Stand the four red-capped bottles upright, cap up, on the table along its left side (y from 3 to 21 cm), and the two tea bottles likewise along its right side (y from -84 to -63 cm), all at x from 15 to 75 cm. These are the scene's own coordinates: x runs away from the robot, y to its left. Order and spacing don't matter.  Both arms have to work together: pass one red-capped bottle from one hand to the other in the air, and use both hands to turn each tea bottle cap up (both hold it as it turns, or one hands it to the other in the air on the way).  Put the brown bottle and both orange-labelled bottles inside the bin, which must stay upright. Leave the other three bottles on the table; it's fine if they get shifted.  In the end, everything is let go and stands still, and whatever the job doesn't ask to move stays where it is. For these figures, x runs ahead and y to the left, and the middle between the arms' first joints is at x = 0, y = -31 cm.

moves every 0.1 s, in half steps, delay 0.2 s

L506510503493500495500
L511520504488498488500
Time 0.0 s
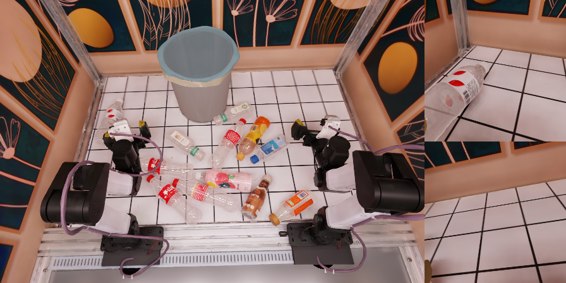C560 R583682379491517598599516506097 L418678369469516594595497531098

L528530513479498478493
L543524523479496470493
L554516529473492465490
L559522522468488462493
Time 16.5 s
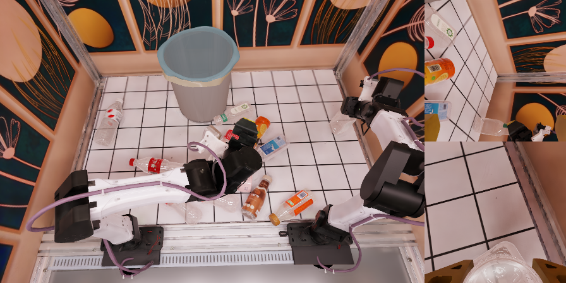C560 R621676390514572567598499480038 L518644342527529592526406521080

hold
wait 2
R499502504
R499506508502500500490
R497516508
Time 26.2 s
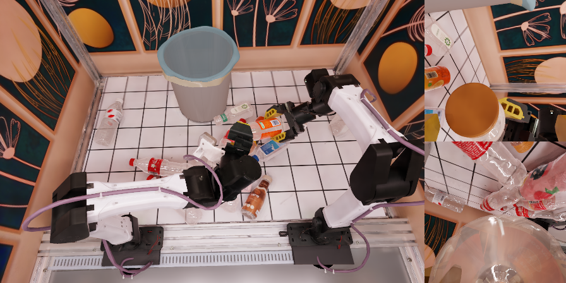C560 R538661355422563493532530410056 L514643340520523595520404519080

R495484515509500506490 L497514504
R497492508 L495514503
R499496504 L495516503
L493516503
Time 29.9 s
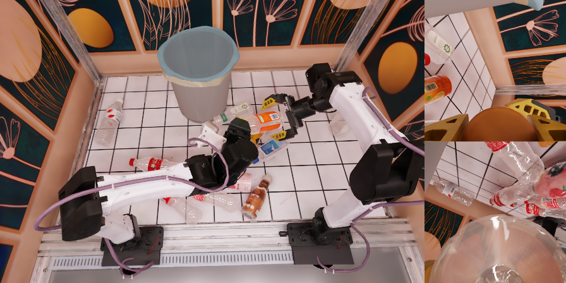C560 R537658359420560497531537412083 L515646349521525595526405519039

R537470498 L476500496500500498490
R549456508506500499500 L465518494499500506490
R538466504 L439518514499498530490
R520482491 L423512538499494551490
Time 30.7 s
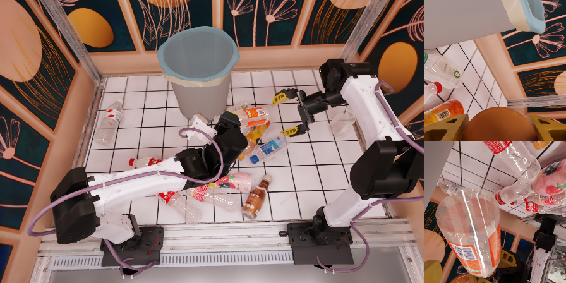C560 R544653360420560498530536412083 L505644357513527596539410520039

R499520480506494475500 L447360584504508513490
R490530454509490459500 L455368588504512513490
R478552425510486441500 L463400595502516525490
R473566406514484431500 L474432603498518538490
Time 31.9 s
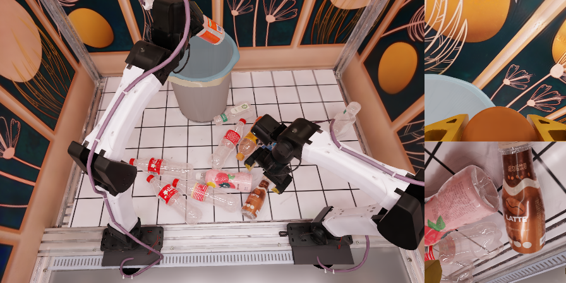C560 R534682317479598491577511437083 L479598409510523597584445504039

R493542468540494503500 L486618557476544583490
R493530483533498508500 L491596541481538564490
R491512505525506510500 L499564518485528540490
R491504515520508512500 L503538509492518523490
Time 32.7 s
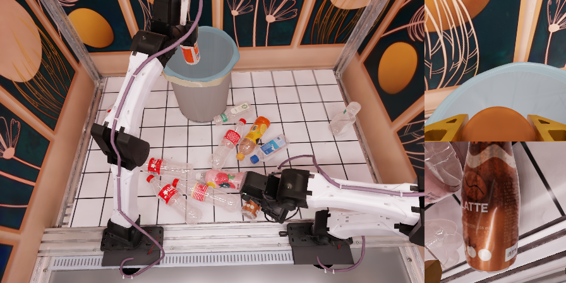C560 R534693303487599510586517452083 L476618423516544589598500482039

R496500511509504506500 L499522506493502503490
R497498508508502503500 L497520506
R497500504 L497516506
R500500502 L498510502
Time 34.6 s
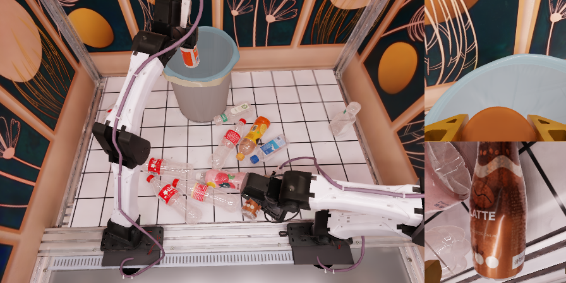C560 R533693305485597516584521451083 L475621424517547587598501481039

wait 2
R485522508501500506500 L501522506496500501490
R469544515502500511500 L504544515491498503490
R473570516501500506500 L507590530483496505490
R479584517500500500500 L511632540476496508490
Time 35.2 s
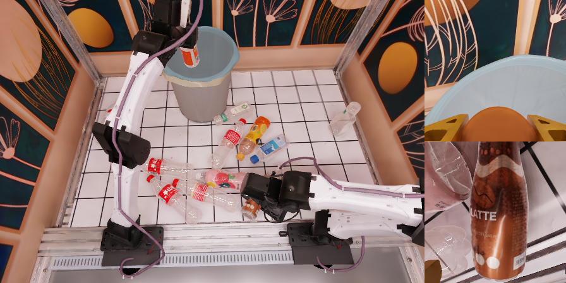C560 R533694305483597516584523451083 L475621424517547587598501481039

R487578514498498498500 L511664542470494509490
R492564511498498498500 L512676539468494511490
R491538507 L509662530470492509490
R491524503 L506646521474492510490
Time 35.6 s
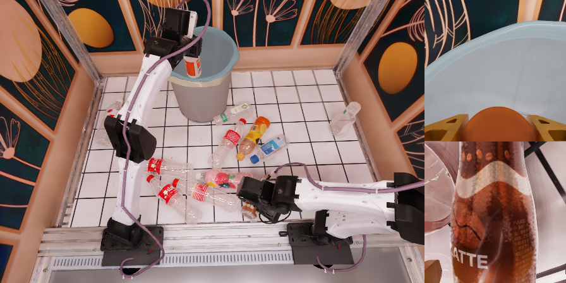C560 R532706307486598516584521450083 L478641430514557581598503481039

R494514501 L502606511481492507490
R498514500 L501576504487492506490
R502514498 L500544502491492505490
R502514498497498495500 L500528500495494505490
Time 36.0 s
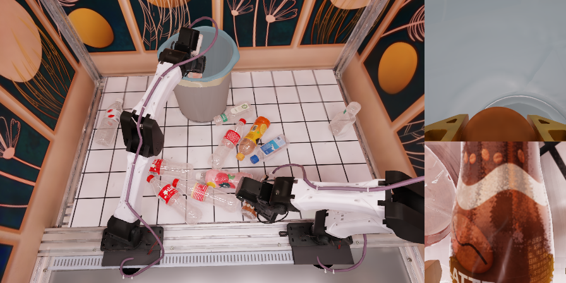C560 R530708308483597517583523450083 L479665434511569571598504481039

R504516499497498495493 L498518498495494505490
R507518497495498493493 L497516491495494505490
R509518497495498493486 L499516492495496503490
R513518494495498491486 L497518491495496503490
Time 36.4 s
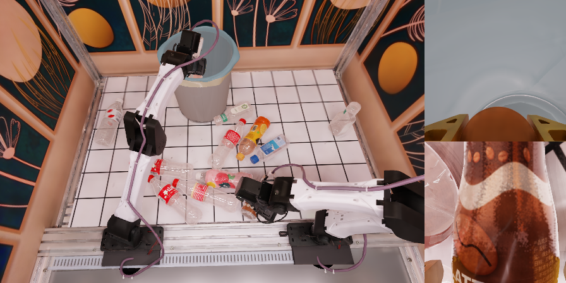C560 R530708308483597517583523450079 L479668436510570571598504482039

R514504492495498491486 L498510489495496503522
R518492491493498491486 L500496490500496502522
R517462495497496491486 L498450489508496499514
R516434499500496490486 L496412487515498496500
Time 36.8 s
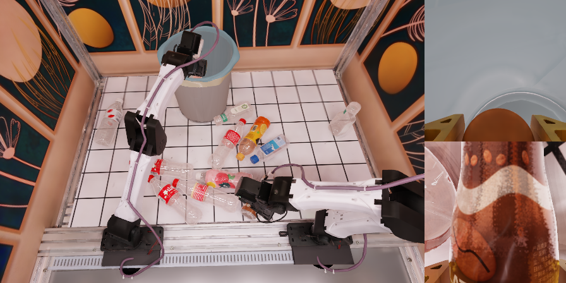C560 R530709308484597517583523450059 L478670435509572569598504483052

R512404514510488490486 L495364481523498494500
R513394529519480483486 L493326472528500491500
R519402546533470473493 L509296445529506487500
R519410558543462465493 L526288421525512484500
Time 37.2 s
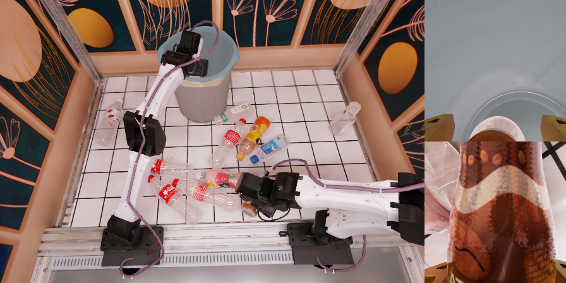C560 R530699309483597519584524452055 L478666435509570570598504483059

R510418575550454458493 L539306389514516480507
R499422587555450453490 L551332365502522476507
R487432597558448445490 L557362343491524472510
R482436604561448439490 L553382331481524466507
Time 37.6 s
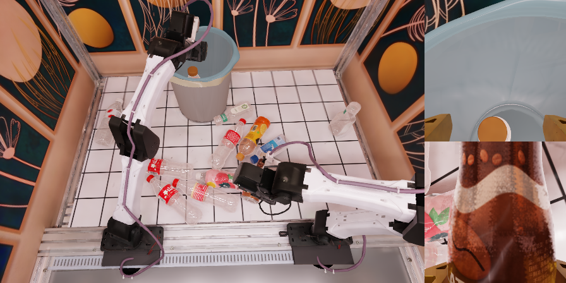C560 R528685317487593535593524472055 L480639426515561578598500481064

R477436610562452433490 L547410319468520462510
R473432613562456432490 L546440315456518460507
R469430612562462432490 L546482315442514460500
R465430610560466433490 L548504315432512460500
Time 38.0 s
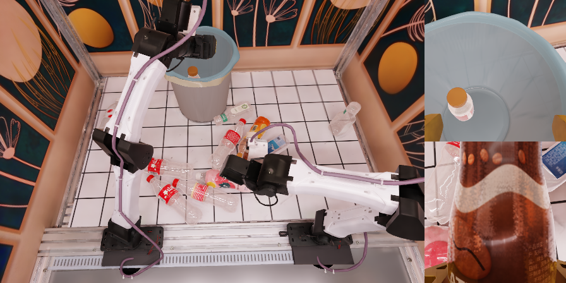C560 R525677330498583556600502500055 L487621405532561572595484472077

R464432601553474438490 L545526321420504460500
R466436594548480443490 L544542327411500461500
R471446574540488454490 L542556351414494467500
R478454557533492463490 L542558371420490472500
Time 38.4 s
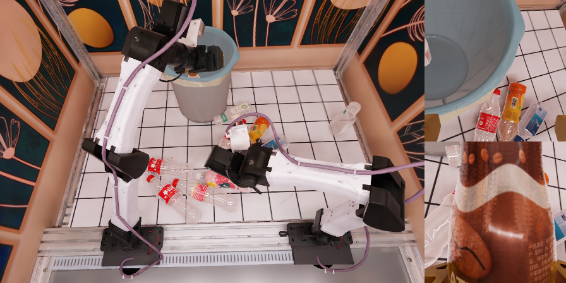C560 R520671344509566575594470515055 L494622384547572551588459477079

R483464540524496478490 L543554412445492480500
R489472529516500487490 L542554442464496488500
R490478523513502494490 L533540463479500492500
R491482519511502496490 L532520477491502490500
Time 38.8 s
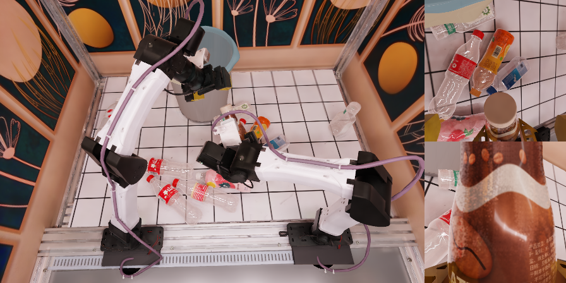C560 R518667351514555582587453516054 L499636370551582524585447500079

R491484517511502498490 L523496484500502490500
R491486517511502498490 L517488483502502490500
R491488515508502499490 L512476480504504490500
R494492509 L508474479504504490500
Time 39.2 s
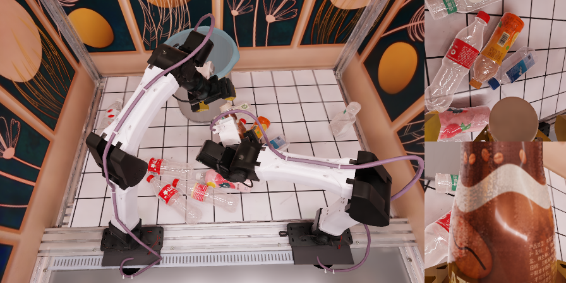C560 R518665352515553584585450516054 L503644369550584518585448506079

R497494504 L506472477501504492500
L506474475501504492500
L506474477501504492500
L505482483501504494500
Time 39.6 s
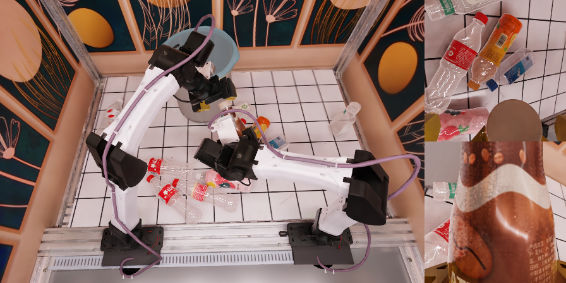C560 R517664354516550585585450513054 L503643369551584519584447506079

L503492492
L502504500
L501510504
L499510504
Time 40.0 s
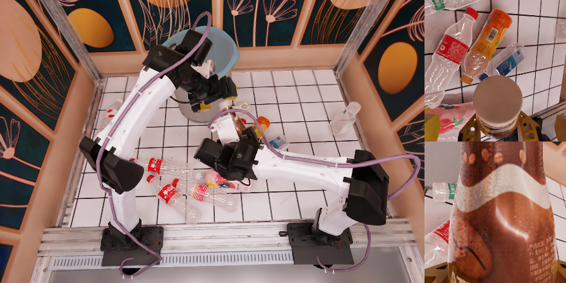C560 R517664354516550585585450513054 L504639366555581519583444503079

L499508504
L499508504
L499506504
L499506504
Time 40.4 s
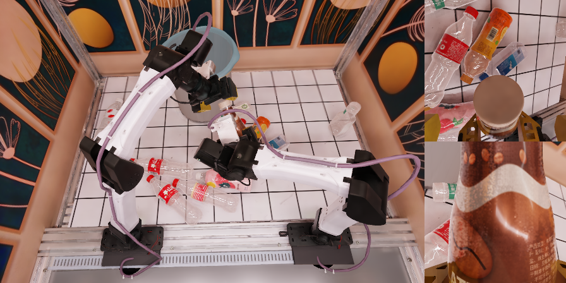C560 R517664354516550585585450513054 L504640366555582519583444504079

L499506504
L499506504
L500506502
L502506502
L502506502
L500504502
L500504502
L500504502
L502504502
L515514509498502502500
L530526517495506503500
L534534516493506503500
L532534505495506503500
L517514493498506502500
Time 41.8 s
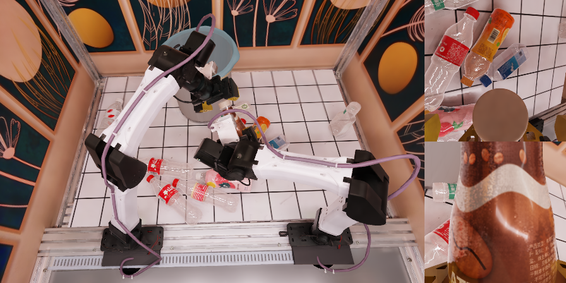C560 R517664354516550585585450513054 L506644368554583517583445504079

L509498493
L503498496
L503498496
L503498496500502498493
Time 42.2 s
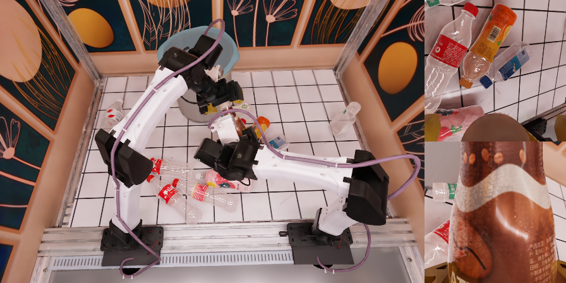C560 R517664354516550585585450513054 L509647368553584514584446504079

L503498496500502500493
L501498496500502500486
L501496496500502500486
L501496496500502500486
L501496496500500500486
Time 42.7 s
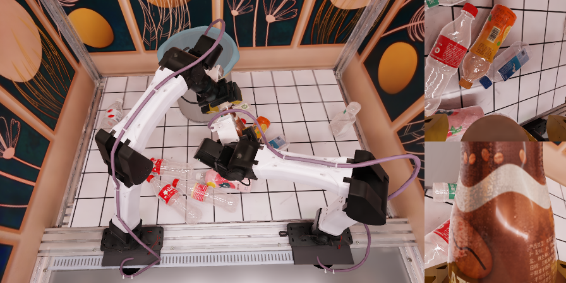C560 R517664354516550585585450513054 L509647369553583514584446504064

L500496498500500500486
L498496498500500500486
L498496498500500500486
L498496498500500500486
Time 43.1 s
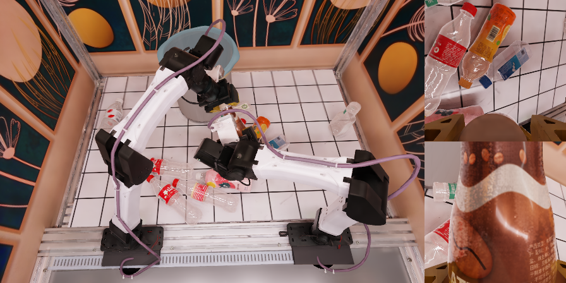C560 R517664354516550585586450513054 L509647368553584514584446503043

L500496498498500498486
L501496496498500498486
L500496498500500498493
L500496498500500498493
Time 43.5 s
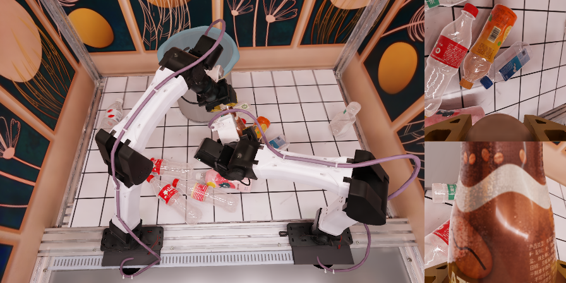C560 R517664354516550585586450512054 L509647368553584514584446503035

R498502500498500500529 L500496498500500498493
R498500498498500500529 L500496498
R502500498498500498519 L500498498
R507504497
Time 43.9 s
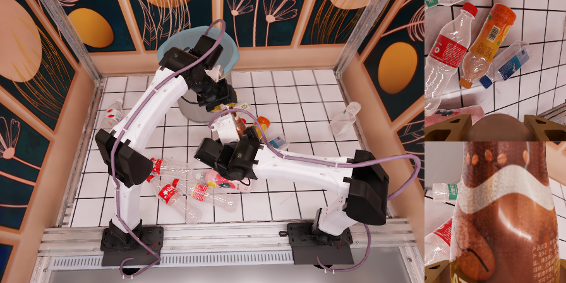C560 R517664354516550585586451513073 L509647368553583514584446503035

R508500487499502494500 L497502506
R510494475499504494500 L498504512
R503484456 L500504524
R496476440500502498500 L502504537506498499490
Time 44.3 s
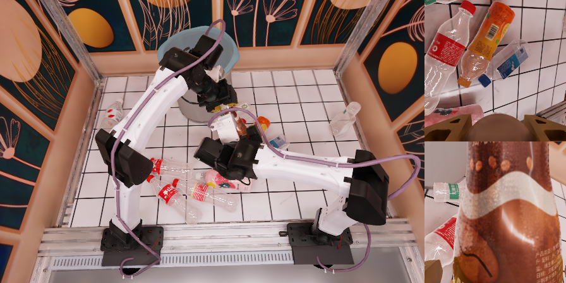C560 R517663353516551585585450514082 L509647368554583513584445503035

R495478434496504501500 L499466553523496496490
R503484438493506505500 L492434559538496492490
R502500450486514512500 L479384578555490485490
R501520456477518516500 L466348592568486479490
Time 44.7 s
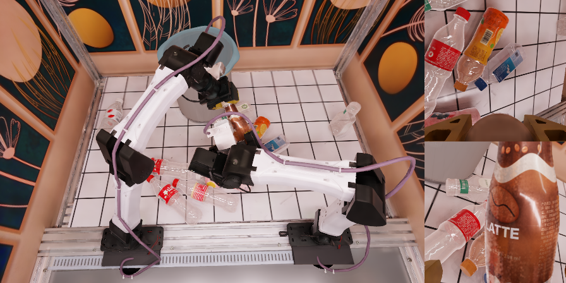C560 R514659345513553584586452516082 L510644370556581516582443500035

R495542471470528521500 L451314599581482475490
R492558478463534524500 L443288598590482473490
R489572492458540529500 L434278592597484478490
R490580500456546531500 L428278589600486483490
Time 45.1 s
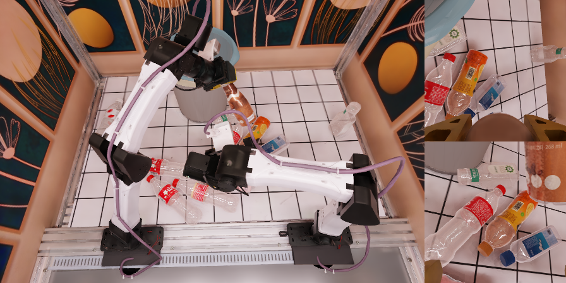C560 R511659339513562577592464515082 L508628380563569537576437489035

R490586512454552533500 L422312588599486501490
R484588513452552532500 L420342588597486514490
R482590513452554532500 L425396593590488534490
R480588513452554534500 L432442602581488548490
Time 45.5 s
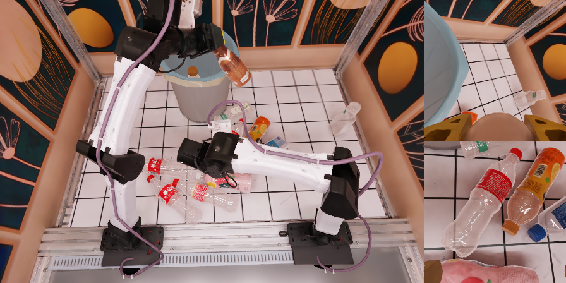C560 R508669341515579559598481500082 L499603391566544562572440465035

R477586514454554533500 L447506611565490562490
R473584516456552533500 L463556620549494569490
R471576517460548530500 L486606615529498566490
R473572516465546528500 L498632605514502559490
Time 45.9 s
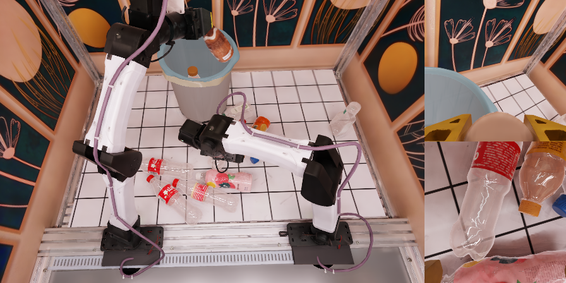C560 R506681345515592536597493478082 L492596400559533574581470449035

R478556510472536522500 L501616577506502546490
R483546507479530517500 L504592560504502533490
R484530501486520512500 L501558543505498521490
R488522498491514507500 L494534535506494513490
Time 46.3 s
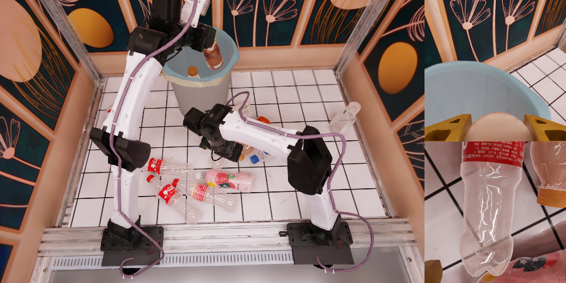C560 R503690349509598518591499460082 L494614412553545572582494443035

R492516497493510505500 L491524531505492509490
R494516499495508503500 L491522531505492507490
R496516499496508501500 L493522529503492505490
R498516502498508500500 L493520529503492505490
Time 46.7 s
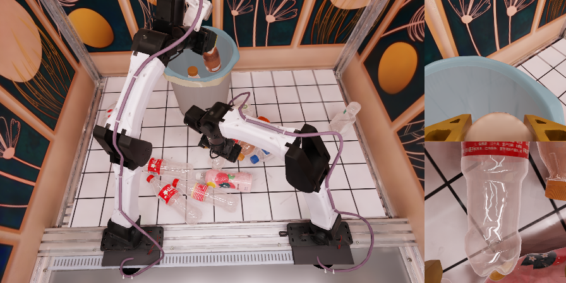C560 R502691349506599514590500456082 L494617413552547571581498442035

R500516502498506500500 L493514527504492503490
R500510500 L494508521504494503490
R500504500 L496498513
L497488504
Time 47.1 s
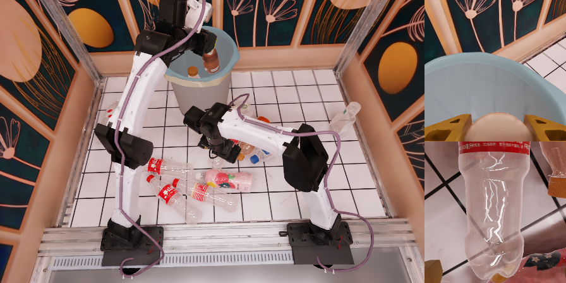C560 R502693349506599513589500454082 L493621415549549572583500444035

R502502498 L498478500507500497490
R502502498 L500478498507502497490
R502502498 L499482494
R502502498 L499488492
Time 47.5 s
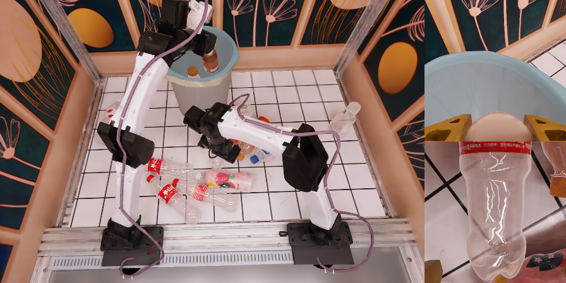C560 R501693349506599513588501453082 L493622417548548573583501445035

R502502498 L499490492
R502502498 L499492492
R502502498 L499492492
R502502498 L497492491
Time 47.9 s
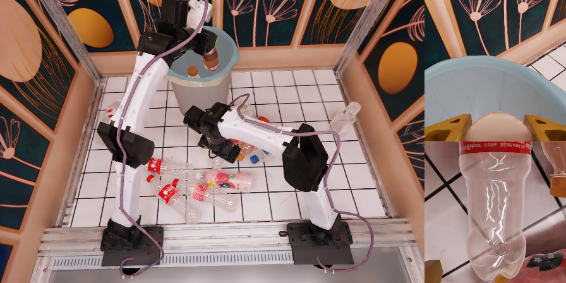C560 R501693349506599513588501453082 L493621418548547574583501445035

R502502498 L497492491
R502502498 L499490492
R502502498 L499486492
L499488492
R502502498 L499492494
R502502498 L501498496
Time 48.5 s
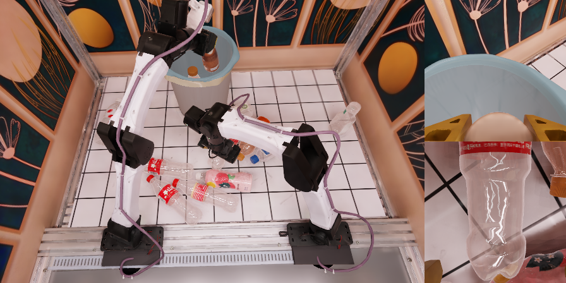C560 R501693349506599513588501453082 L493621417548547574583501445035

L502506500
R502502498 L504510503
L504512503
L504510503
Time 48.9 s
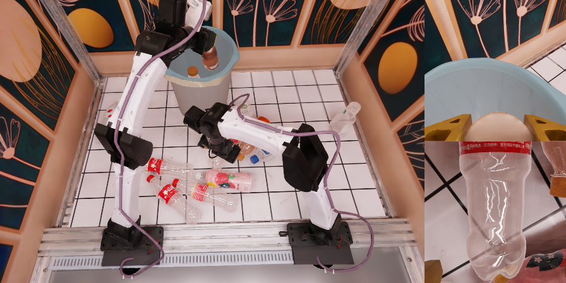C560 R501693349506599513588501453082 L493619416549546574583502444035

L504512503
L502510502
L502510502
R490524510502506502500 L504530511493500503490
R480548523503512505500 L509550518491500505490
R479574529502516502500 L515596533483500507490
R483586530502518500500 L518640548476502510490
R492572521502514500500 L519682556469502513490
R499554516502510502500 L521700554467502515490
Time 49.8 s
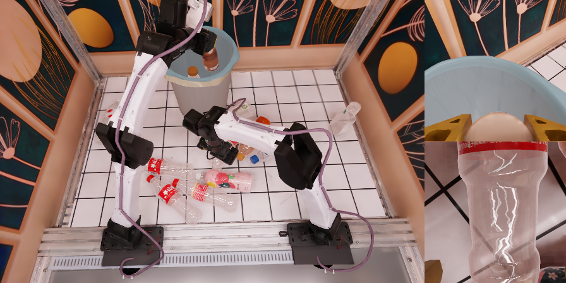C560 R500701351507599512587500450082 L494623418548548573583501444035

R498528514504506503500 L517684541471502513490
R496514513503506505500 L515668533474502512490
R496506510504504503500 L510638526480502511490
R497504506 L508614522485502508490
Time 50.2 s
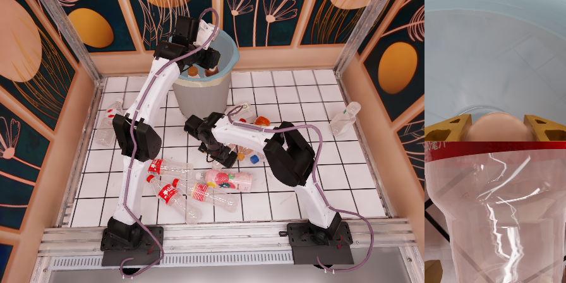C560 R500710352509599511585498447082 L496649424545562564583498444035

R499502506 L507584517489502506490
R499502506 L506560513493502503490
R499502506502504500493 L504544511
R499504504502504500493 L505532509
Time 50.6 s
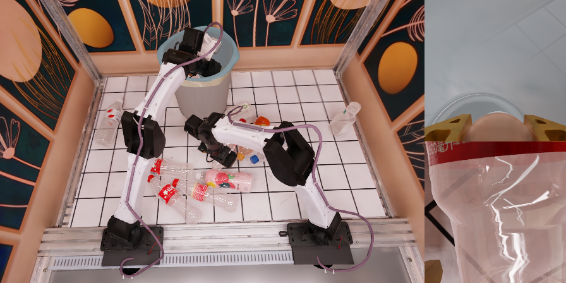C560 R500710353508599511585499447082 L497663426543569558582496443035

R499504504502502500486 L505532509
R501502504502502500486 L503532507
R504500503500500500486 L503526507496500501523
R506500499498500498486 L501522504498500502523
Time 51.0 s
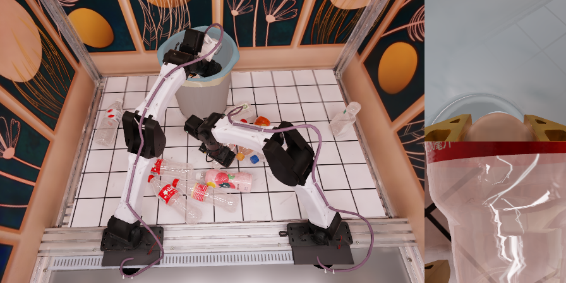C560 R500711353508599512584500446068 L497664426543569558582496443035

R507482497500500498486 L502488502502500498515
R507466495500500498486 L498454498509500497500
R500418498503498505486 L494398487515498492500
R496372499506498511493 L492344474524498488500
